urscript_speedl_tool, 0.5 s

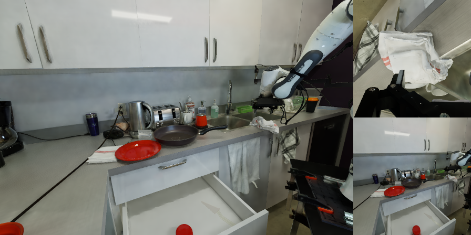R 610 241 993, 19 87 45, -91 0 41, 89. Camera 375, -1 23 97, 100 6 0

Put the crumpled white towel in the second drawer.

speedl(in_tool([-0.039, 0.007, 0.126, -0.13, 0.00, -0.26]), a=5)
rq_move(0)
